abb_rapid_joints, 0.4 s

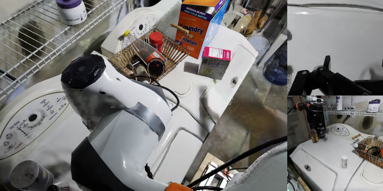R joints 2 -36 6 -139 -2 102 -1, 356 32 233, -1 -9 -100, -14 99 -9, 83. Camera 175 163 790, 34 -46 -82, -79 -61 1
MoveAbsJ [1.7,-35.9,5.8,-139.3,-2.0,102.3,-0.8], vmax, fine, tool0;
g_MoveTo 83.2;

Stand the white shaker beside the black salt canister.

MoveAbsJ [-2.6,-36.3,-7.4,-145.8,-8.4,110.4,-19.6], vmax, fine, tool0;
